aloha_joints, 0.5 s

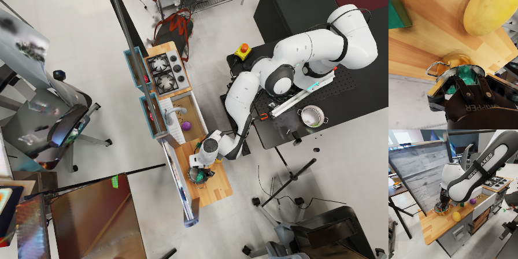R joints -4 92 38 -62 -48 157 2, 691 343 35, 19 34 -92, -58 79 18, 41. Camera 733 306 1244, -6 -19 -98, -96 29 0
[-0.064, 1.604, 0.669, -1.078, -0.846, 2.738, 0.027, 0.46]

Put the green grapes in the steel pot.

[-0.062, 1.598, 0.668, -1.075, -0.836, 2.722, 0.012, 0.58]
